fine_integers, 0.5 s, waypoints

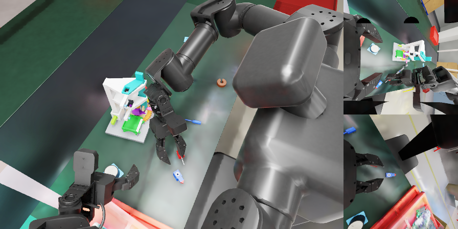R 243 38 76, -41 25 -87, 52 86 0, 47. L 367 176 192, 22 -67 -71, -95 -31 0, 108. Camera 101 321 886, 25 -46 -85, -88 -47 0
24258,3765,7648,-7078,-25524,-1853,4654,36683,17631,19163,20691,-15016,8506,10772

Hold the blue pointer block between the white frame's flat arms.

23827,5474,6659,-6874,-25416,-1825,4796,36680,17641,19158,20697,-15009,8505,10734
